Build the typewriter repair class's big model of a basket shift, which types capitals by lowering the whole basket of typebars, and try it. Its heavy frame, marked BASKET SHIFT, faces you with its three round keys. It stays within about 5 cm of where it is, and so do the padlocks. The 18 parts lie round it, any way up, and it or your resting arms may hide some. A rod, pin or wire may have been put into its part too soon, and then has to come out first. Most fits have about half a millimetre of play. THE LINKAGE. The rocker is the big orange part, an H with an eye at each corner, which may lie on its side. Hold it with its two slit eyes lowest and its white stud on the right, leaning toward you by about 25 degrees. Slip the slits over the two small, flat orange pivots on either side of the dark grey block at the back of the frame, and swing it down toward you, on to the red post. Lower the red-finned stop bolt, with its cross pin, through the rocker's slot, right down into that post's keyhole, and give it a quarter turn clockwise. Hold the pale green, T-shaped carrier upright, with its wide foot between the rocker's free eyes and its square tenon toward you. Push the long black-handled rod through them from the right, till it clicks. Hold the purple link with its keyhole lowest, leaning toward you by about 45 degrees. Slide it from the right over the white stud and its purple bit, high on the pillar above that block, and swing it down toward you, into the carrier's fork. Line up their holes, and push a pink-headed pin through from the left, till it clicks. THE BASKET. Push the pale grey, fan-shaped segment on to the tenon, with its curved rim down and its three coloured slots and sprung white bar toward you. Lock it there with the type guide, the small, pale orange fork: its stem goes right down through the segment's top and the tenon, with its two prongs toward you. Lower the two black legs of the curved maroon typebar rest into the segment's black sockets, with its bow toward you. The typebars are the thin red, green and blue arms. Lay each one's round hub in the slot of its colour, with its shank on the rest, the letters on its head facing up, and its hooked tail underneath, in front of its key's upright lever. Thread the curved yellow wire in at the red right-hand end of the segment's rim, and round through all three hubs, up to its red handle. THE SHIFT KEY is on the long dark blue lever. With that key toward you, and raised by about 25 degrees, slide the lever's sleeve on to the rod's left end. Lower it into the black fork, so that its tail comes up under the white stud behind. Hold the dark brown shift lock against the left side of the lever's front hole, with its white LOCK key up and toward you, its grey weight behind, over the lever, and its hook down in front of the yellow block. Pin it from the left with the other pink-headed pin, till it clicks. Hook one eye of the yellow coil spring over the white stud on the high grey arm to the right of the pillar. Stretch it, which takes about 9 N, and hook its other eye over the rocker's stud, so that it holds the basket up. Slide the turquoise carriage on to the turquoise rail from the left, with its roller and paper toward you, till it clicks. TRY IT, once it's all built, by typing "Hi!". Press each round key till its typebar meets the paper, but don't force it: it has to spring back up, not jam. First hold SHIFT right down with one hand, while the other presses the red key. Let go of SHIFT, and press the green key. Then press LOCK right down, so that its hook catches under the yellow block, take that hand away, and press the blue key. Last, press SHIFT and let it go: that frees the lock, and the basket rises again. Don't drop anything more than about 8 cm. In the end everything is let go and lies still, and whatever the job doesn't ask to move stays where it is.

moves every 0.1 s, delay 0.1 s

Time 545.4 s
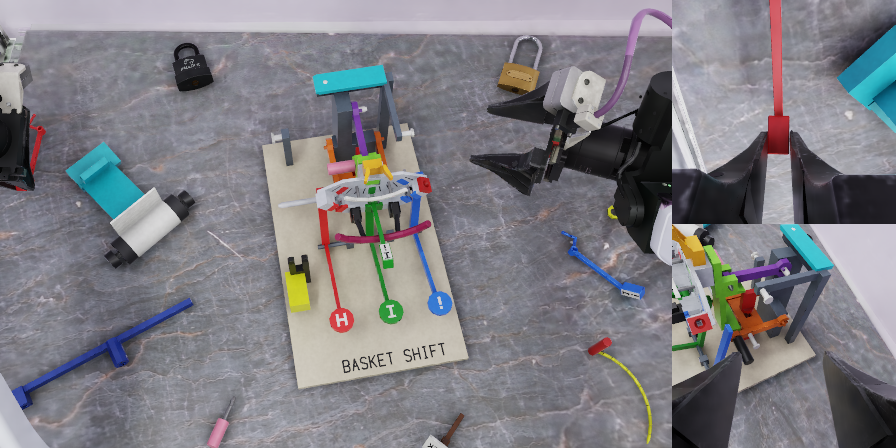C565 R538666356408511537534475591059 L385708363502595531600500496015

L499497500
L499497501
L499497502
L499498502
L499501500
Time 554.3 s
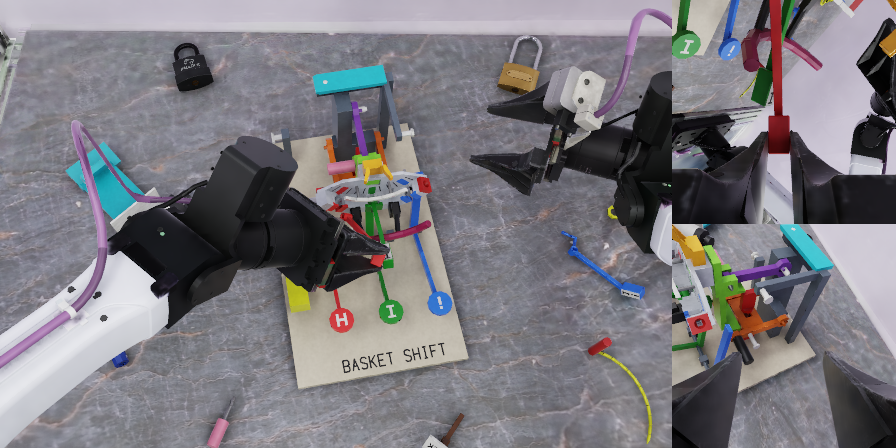C565 R538666356408511537534475591059 L506667317565569531538434565014

L502495506503502497490
L503494504503502497490
L503493504503501497490
L503493504503501497490
L503493504502501497490
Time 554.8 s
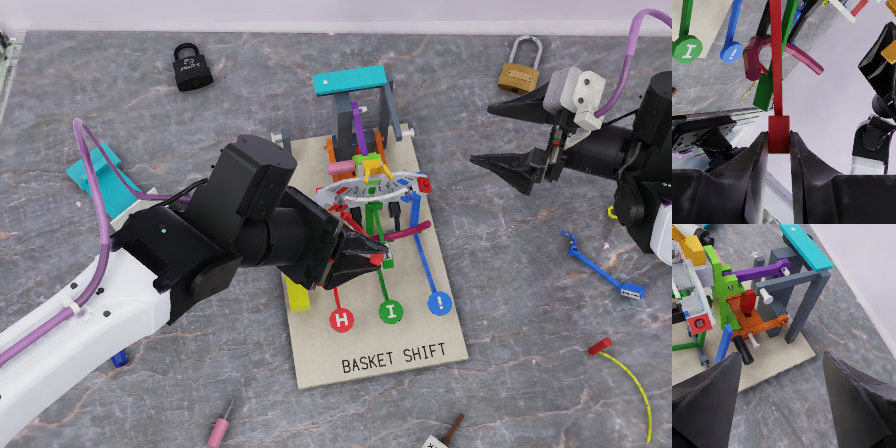C565 R538666356408511537534475591059 L506667318566569531538434565014

L502494503502501498490
L501495503
L501497502
L501497501
L501497501
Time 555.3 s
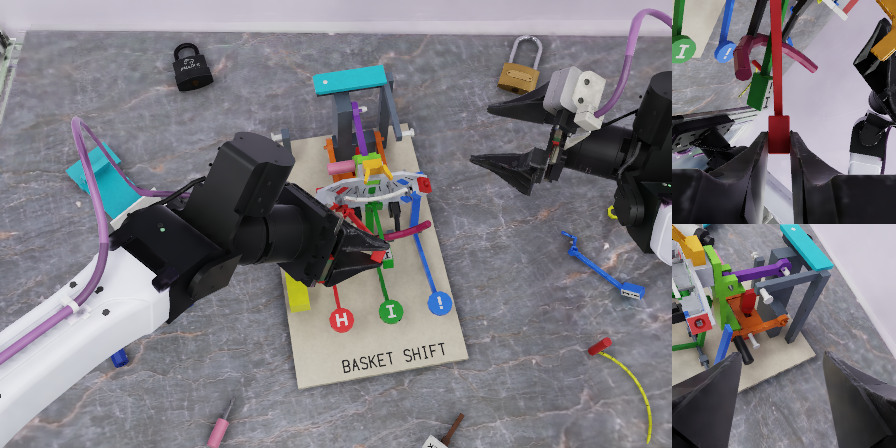C565 R538666356408511537534475591059 L506666319567567531538433564014

L501497501
L501497501
L501497501
L500498501
hold
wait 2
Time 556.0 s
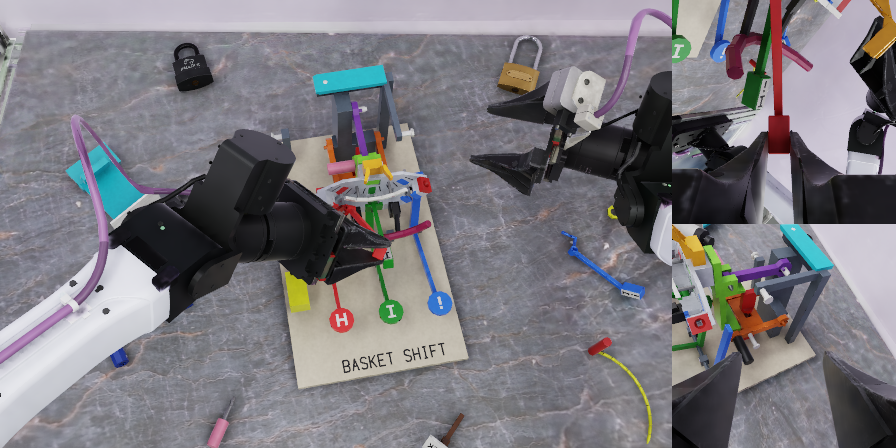C565 R538666356408511537534475591059 L506666319567567532537432563014

L501500499501499501490
L502500498501498502490
L502500499502497503490
L500500501503496504490
L499500501503496503490
L498500502502497502490
L497500502502498502490
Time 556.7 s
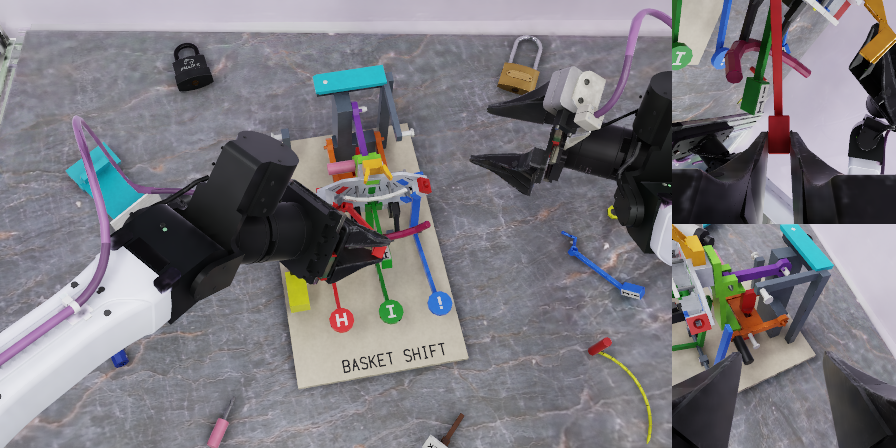C565 R538666356408511537534475591059 L506666320565568535538432563014

L498500501
L498500501503500501490
L498500500503500501490
hold
hold
hold
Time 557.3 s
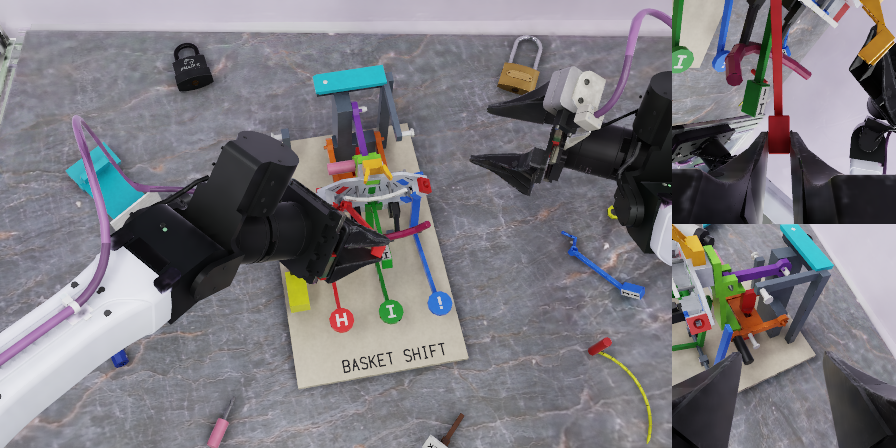C565 R538666356408511537534475591059 L506666320565568535538431562014

hold
hold
hold
L498501498
L499501498
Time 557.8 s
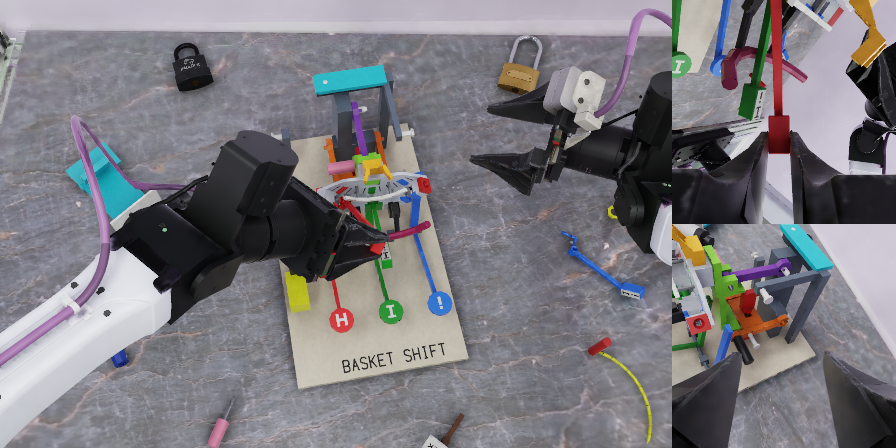C565 R538666356408511537534475591059 L505666321564567537538430561014

L499501498
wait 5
L500502500
L499503500500501501490
L499503501501502501490
L498503502502503501490
L498504502503503501490
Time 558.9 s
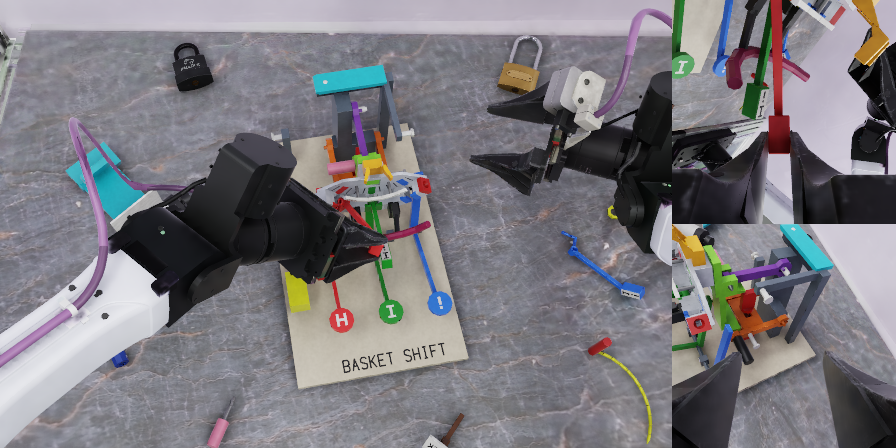C565 R538666356408511537534475591059 L505666320564567537539430559014

L498505501503504501490
L498504502503504501490
L498502503503504501490
L499500504503503500490
L500500503
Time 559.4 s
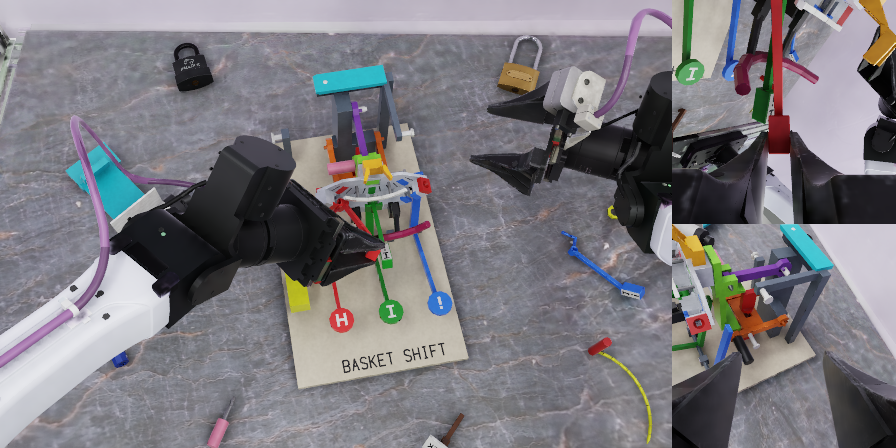C565 R538666356408511537534475591059 L504668320564568537544429555014

L501499503
L501499503
L501499503
L501500503
L500500502
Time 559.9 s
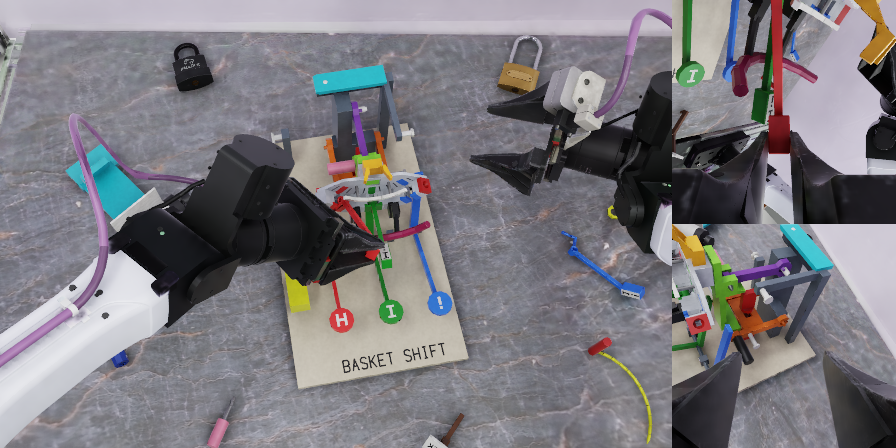C565 R538666356408511537534475591059 L504668320564567537544428554014

L501501502
L500502501
L500502501
L500503500
L500503500
L500503500
L500503500
L500502500
hold
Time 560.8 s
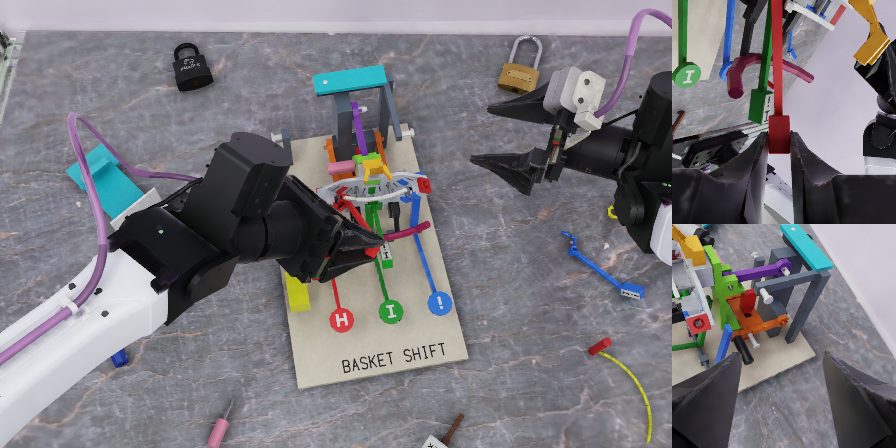C565 R538666356408511537534475591059 L504667321565567537543428554015

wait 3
L499500501
L499500502
L498501502
L497501502
L497500501
L498500499
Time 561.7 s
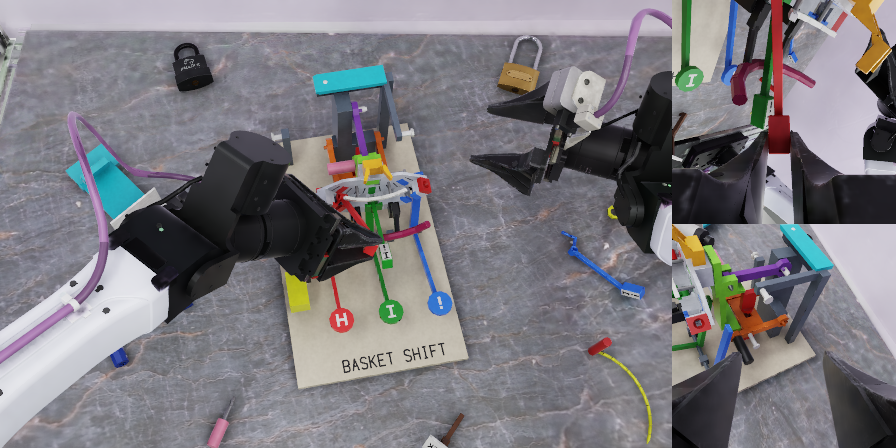C565 R538666356408511537534475591059 L504668322564567537543428554015

L498501499
L497502499499500499490
L497503499
L497503499
L498501498
L498501499
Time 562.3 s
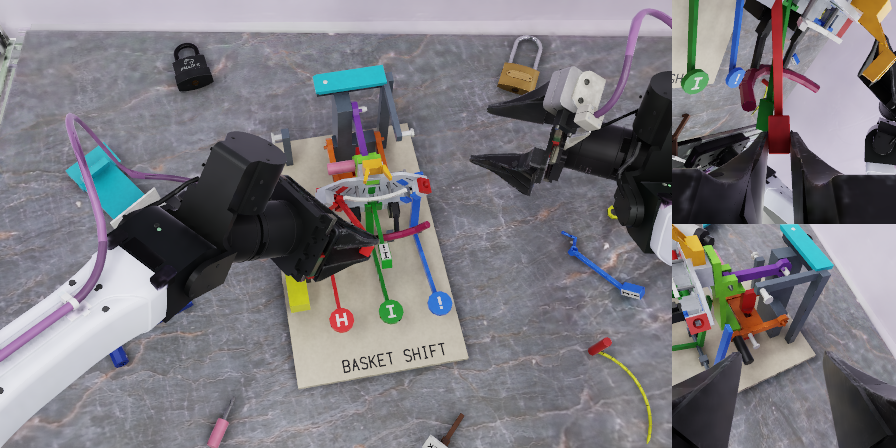C565 R538666356408511537534475591059 L503670322564567536543429555015

L498501499
L498500499
L497500499500500498490
L497501499
L497501499
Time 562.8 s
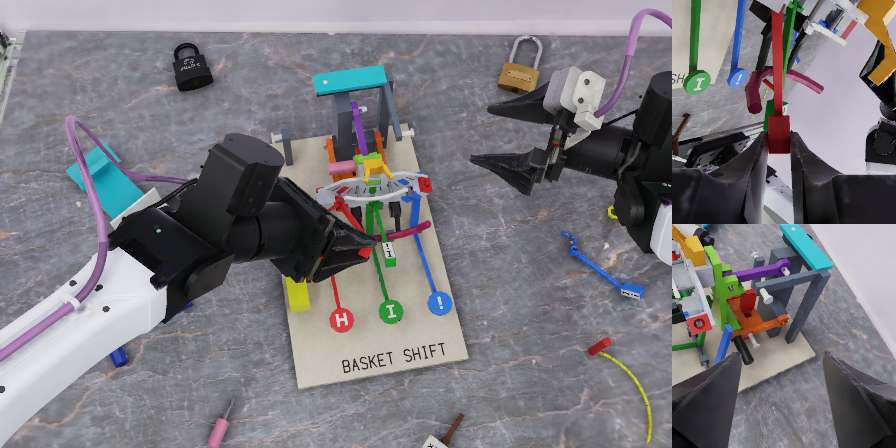C565 R538666356408511537534475591059 L503670322565567536543428555015

L497501499
L497501499
L497501499
L497501499
L498499499
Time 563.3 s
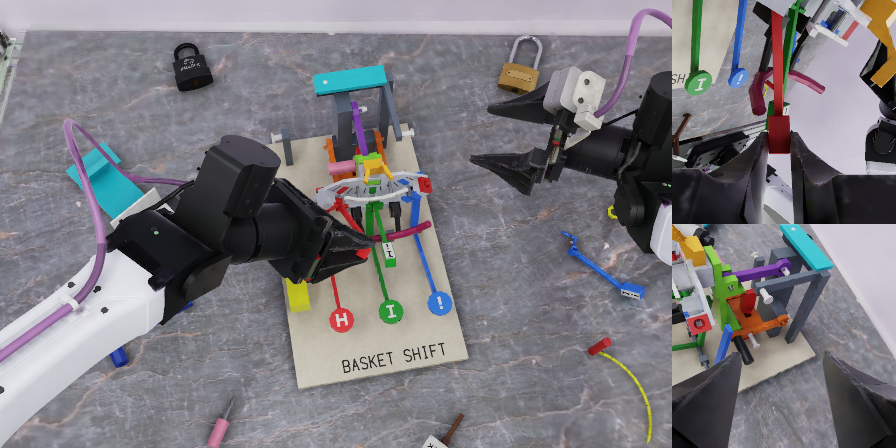C565 R538666356408511537534475591059 L502671322566566536542428555015

hold
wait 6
L500500499499500501516
L501500498500500501516
L502500498500500500515
L503498499
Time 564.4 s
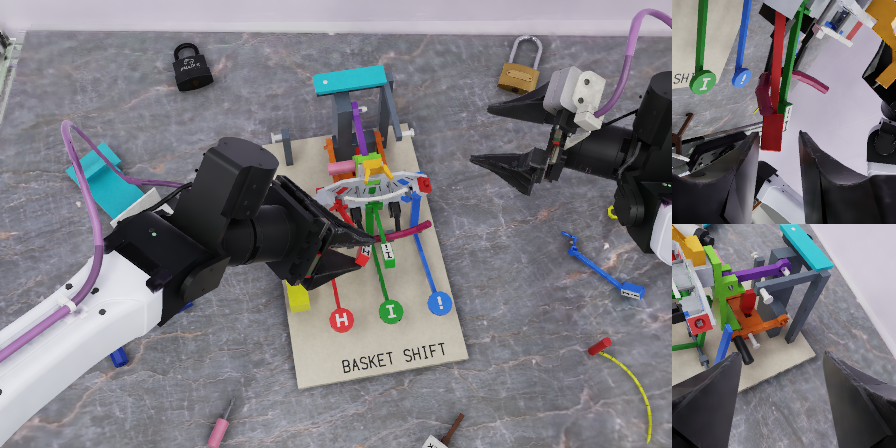C565 R538666356408511537534475591059 L501671321565567536543429556029

L504497499
L504497499
L504497499
L503497500
L503497501
L502498501
L502498501
L502498501
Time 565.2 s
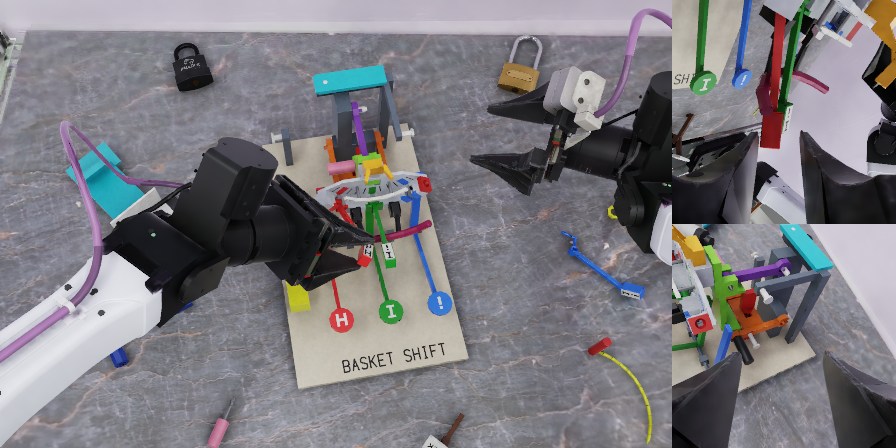C565 R538666356408511537534475591059 L501671321565567536542429556029

L501498501
hold
hold
hold
R511506495494502495488 L496495498
